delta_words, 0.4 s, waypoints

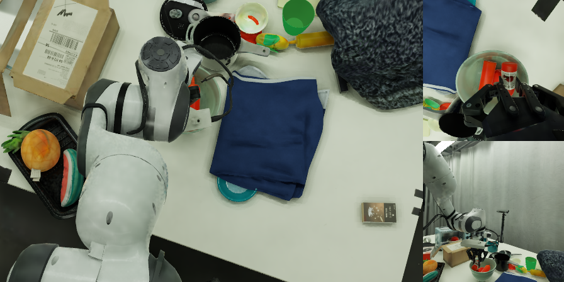R -94 1234 351, -2 100 1, -98 -2 -19, 30. Camera 1322, 0 98 22, 100 0 0

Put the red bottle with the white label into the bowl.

R right 3 down 11 away 7 cw 1 tipright 1 close 30
